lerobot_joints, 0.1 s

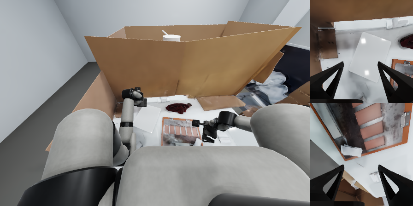R joints -8 85 -40 -140 9 60 -33, 315 -277 111, 0 0 -100, 90 -43 0, 89. L joints 2 4 1 -121 23 89 20, 538 191 179, 48 1 -87, 0 -100 -1, 89. Torso joints 704. Base. Camera 65 60 693, 69 1 -72, 0 -100 -1
{"right_j1.pos": -7.6, "right_j2.pos": 84.5, "right_j3.pos": -40.1, "right_j4.pos": -139.9, "right_j5.pos": 8.9, "right_j6.pos": 60.0, "right_j7.pos": -32.6, "right_grip.pos": 99, "left_j1.pos": 1.7, "left_j2.pos": 4.1, "left_j3.pos": 1.4, "left_j4.pos": -121.1, "left_j5.pos": 23.1, "left_j6.pos": 89.3, "left_j7.pos": 19.5, "left_grip.pos": 99, "t1.pos": 704.0, "forward.pos": 0.0, "left.pos": 0.0, "turn_left.pos": 0.0}

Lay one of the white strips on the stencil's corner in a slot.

{"right_j1.pos": -4.8, "right_j2.pos": 84.4, "right_j3.pos": -39.1, "right_j4.pos": -140.4, "right_j5.pos": 16.1, "right_j6.pos": 61.6, "right_j7.pos": -23.3, "right_grip.pos": 99, "left_j1.pos": 1.7, "left_j2.pos": 4.1, "left_j3.pos": 1.4, "left_j4.pos": -121.1, "left_j5.pos": 23.1, "left_j6.pos": 89.3, "left_j7.pos": 19.5, "left_grip.pos": 99, "t1.pos": 704.0, "forward.pos": -0.1, "left.pos": 0.0, "turn_left.pos": 0.0}
